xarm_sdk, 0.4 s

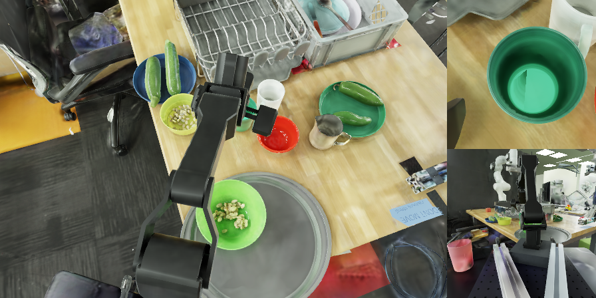R 507 195 122, 55 13 -82, 22 -97 0, 86. Camera 164 6 743, 35 24 -91, 56 -83 0
arm.set_servo_cartesian([506.9, 194.7, 121.8, -179.7, -34.7, 12.7])
arm.set_gripper_position(850)

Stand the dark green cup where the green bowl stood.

arm.set_servo_cartesian([534.9, 203.0, 80.1, -179.6, -34.7, 10.8])
